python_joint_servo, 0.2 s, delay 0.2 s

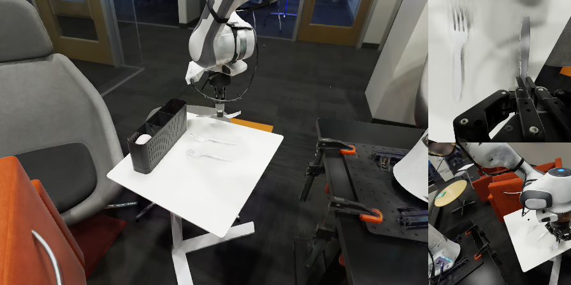R joints -1 48 -28 -110 35 147 118, 516 -300 55, -3 0 -100, 16 -99 0, 8. Camera 403 480 532, 13 -78 -61, -98 -18 2
arm.servo_j([-0.024, 0.834, -0.484, -1.914, 0.603, 2.571, 2.068])
arm.gripper.move(0.008)

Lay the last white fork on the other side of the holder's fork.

arm.servo_j([0.026, 0.695, -0.414, -2.138, 0.616, 2.719, 1.911])
arm.gripper.move(0.000)
